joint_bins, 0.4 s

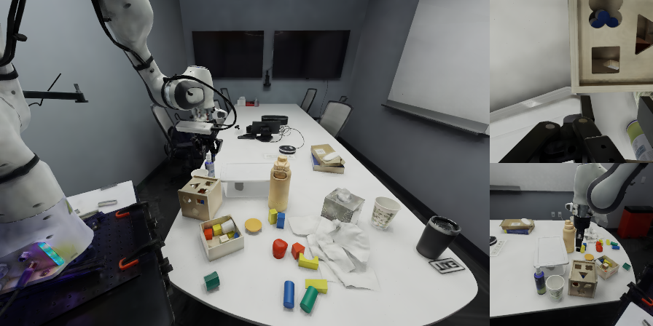R joints 0 12 15 -138 -7 151 -17, 482 144 257, 1 1 -100, -60 80 0, 41. Camera 211 -532 595, 50 74 -45, 83 -56 0

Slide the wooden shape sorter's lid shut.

127 128 129 128 127 128 128 117
